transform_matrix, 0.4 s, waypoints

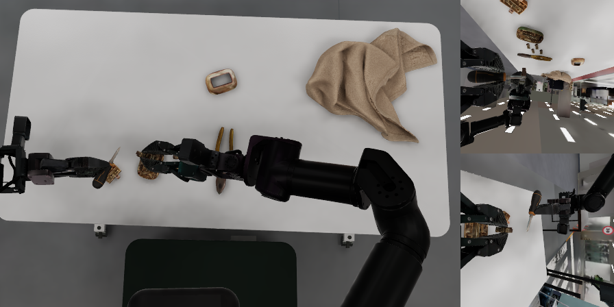R 403 141 134, 18 89 -42, 98 -20 0, 11. L 369 231 158, 8 -98 -16, 13 -15 98, 18. Camera 180 -61 1291, 20 0 -98, 2 -100 0
right matrix: 0.088 0.980 0.178 0.403 0.412 -0.198 0.889 0.141 0.907 -0.005 -0.422 0.134; gripper: 0.011
left matrix: 0.988 0.130 0.083 0.369 0.102 -0.146 -0.984 0.231 -0.116 0.981 -0.158 0.158; gripper: 0.018

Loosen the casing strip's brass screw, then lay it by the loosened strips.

right matrix: 0.031 0.997 0.074 0.398 0.766 -0.071 0.639 0.074 0.642 0.037 -0.766 0.088; gripper: 0.000
left matrix: 0.993 -0.060 0.103 0.411 0.056 -0.525 -0.849 0.239 0.106 0.849 -0.518 0.128; gripper: 0.000
